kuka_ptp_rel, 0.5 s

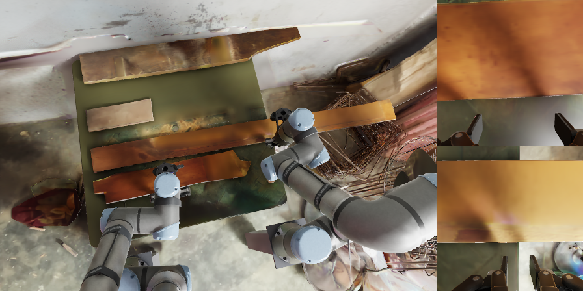R joints -76 -95 -138 -37 90 14, 393 -344 25, 0 0 -100, -1 -100 0, 30. L joints -100 -85 -149 -37 90 -12, 263 119 20, -1 0 -100, 1 -100 0, 88. Camera 120 86 1239, 25 -15 -96, -20 -97 10

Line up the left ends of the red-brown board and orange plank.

R: PTP_REL {A1 -0.14, A2 -0.89, A3 0.58, A4 0.29, A5 0.00, A6 -0.14}
R: GRIP(29.5)
L: PTP_REL {A1 0.69, A2 -2.59, A3 1.61, A4 0.97, A5 0.01, A6 0.68}
L: GRIP(87.2)
